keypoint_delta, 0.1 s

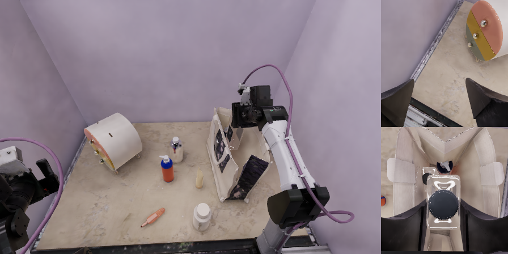R 217 532 550, -14 66 74, 99 2 16, 44. L -455 510 253, -47 43 78, 86 0 51, 87. Camera 839, 1 71 70, 100 -2 0

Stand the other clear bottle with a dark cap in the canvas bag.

R501518501546495513459492499 L500500500
